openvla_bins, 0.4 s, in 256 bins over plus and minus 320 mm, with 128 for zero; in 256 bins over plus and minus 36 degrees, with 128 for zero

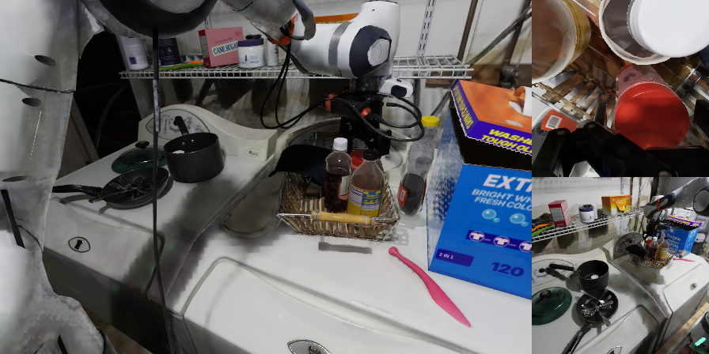R 242 -42 702, 5 86 50, -45 -43 78, 79. Camera 452, -7 -86 -51

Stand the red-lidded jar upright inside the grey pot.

128 128 128 128 128 128 239
